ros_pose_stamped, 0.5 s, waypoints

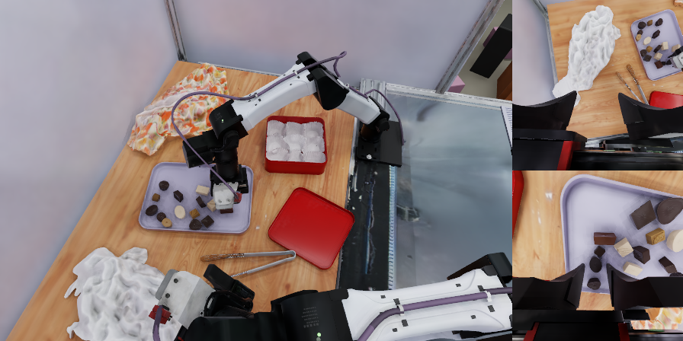R 376 4 29, -11 33 -94, 94 35 1, 45. L 301 367 232, 75 -13 -64, -16 -99 0, 86. Camera 192 428 817, 14 -54 -83, -97 -24 -1
right_pose: {position: {x: 0.3765, y: 0.0038, z: 0.0294}, orientation: {x: -0.562, y: -0.808, z: -0.103, w: 0.141}}
right_gripper: {position: 0.0448}
left_pose: {position: {x: 0.3013, y: 0.3670, z: 0.2318}, orientation: {x: 0.904, y: -0.074, z: 0.420, w: 0.036}}
left_gripper: {position: 0.0856}

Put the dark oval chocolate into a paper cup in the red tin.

right_pose: {position: {x: 0.3761, y: 0.0035, z: 0.0251}, orientation: {x: -0.568, y: -0.804, z: -0.100, w: 0.142}}
right_gripper: {position: 0.0270}
left_pose: {position: {x: 0.3013, y: 0.3670, z: 0.2318}, orientation: {x: 0.904, y: -0.076, z: 0.420, w: 0.031}}
